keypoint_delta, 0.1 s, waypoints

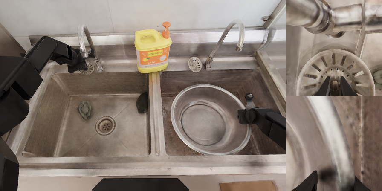R 490 741 296, 16 93 34, 99 -15 -4, 35. L -302 595 509, 21 92 33, 21 28 -94, 12. Camera 836, -2 87 50, 100 2 0

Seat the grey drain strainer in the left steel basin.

R483499503504499496493501497 L497481476504495510506498498
